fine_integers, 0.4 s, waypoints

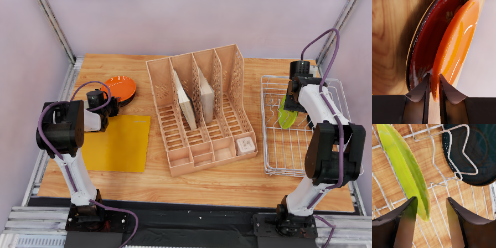R 382 -386 132, 43 -40 -81, -37 -90 25, 40. L 482 316 33, 82 11 -57, 57 5 82, 7. Camera -189 -7 953, 52 3 -85, 3 -100 -2
38223,-38592,13153,26632,-4193,7301,4002,48182,31607,3350,15695,17472,9337,704

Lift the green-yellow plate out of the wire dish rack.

38658,-38516,12595,26675,-3991,7480,3176,47803,31875,2911,15543,17723,9495,0
